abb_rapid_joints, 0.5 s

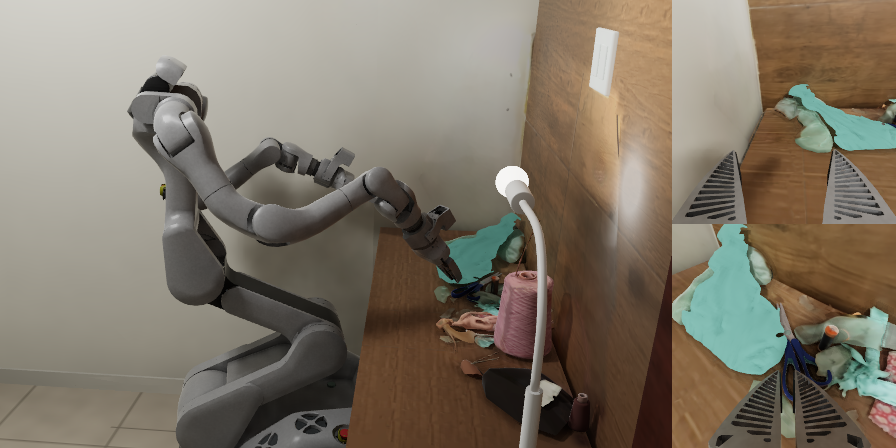R joints -50 -24 -19 -89 10 -72 27, 456 -177 56, 57 29 -77, 45 -89 0, 16. L joints 96 10 -8 -138 -5 60 -13, 345 247 148, 91 -13 -40, -16 -99 -3, 118. Base. Camera -65 -1762 805, 12 93 -34, 99 -12 0
T_ROB_R: MoveAbsJ [-50.4,-23.5,-18.5,-88.5,9.8,-72.3,27.4], vmax, fine, tool0;
T_ROB_R: g_MoveTo 15.5;
T_ROB_L: MoveAbsJ [96.2,9.5,-8.1,-138.0,-5.0,59.8,-13.0], vmax, fine, tool0;
T_ROB_L: g_MoveTo 118.5;
Set_base [0.0,0.0,0.0];

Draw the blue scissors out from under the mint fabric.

T_ROB_R: MoveAbsJ [-50.0,-22.4,-19.1,-86.1,9.8,-70.4,26.8], vmax, fine, tool0;
T_ROB_R: g_MoveTo 16.1;
Set_base [-0.3,0.1,0.0];
